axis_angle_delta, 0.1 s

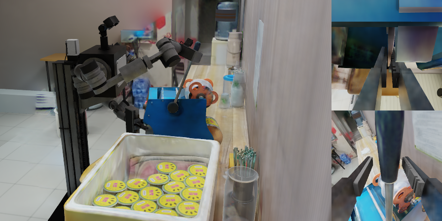R 486 -263 592, 35 89 -28, 85 -43 -30, 39. L 243 -149 165, 70 -71 0, 0 0 100, 5. Camera 519 -1777 870, -10 93 -34, 99 10 0

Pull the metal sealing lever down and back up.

right position: -2.6 0.1 0.6; rotation: -0.50 -0.53 0.69 6.7; gripper: 3.1
left position: 0.1 0.1 0.1; rotation: -0.12 -0.64 0.76 0.2; gripper: 0.0
